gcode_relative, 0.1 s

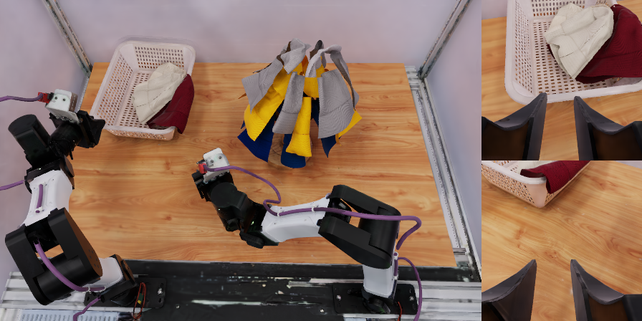R 282 115 138, 87 47 -12, 48 -88 4, 36. L 387 402 202, 94 -25 -21, -26 -97 2, 29. Camera -161 -6 962, 50 3 -87, 3 -100 -2

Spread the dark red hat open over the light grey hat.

T1 G91 G1 X8.3 Y9.5 Z-3.8 A-0.6 B-0.5 C-0.1 S36.4
T2 G91 G1 X-0.6 Y-2.3 Z0.2 A0.0 B0.0 C0.0 S29.8
